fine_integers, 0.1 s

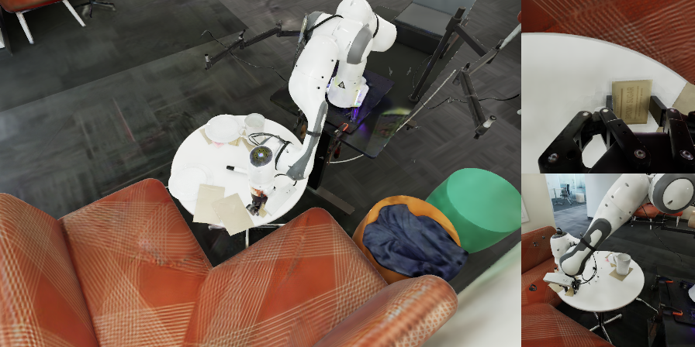R 685 59 10, 0 0 -100, 100 -4 0, 48. Camera 1084 396 1027, -43 -36 -83, -64 77 -1
68515,5872,1001,-22690,-21700,21,4849

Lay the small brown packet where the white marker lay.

68543,5889,1238,-22657,-21732,26,797
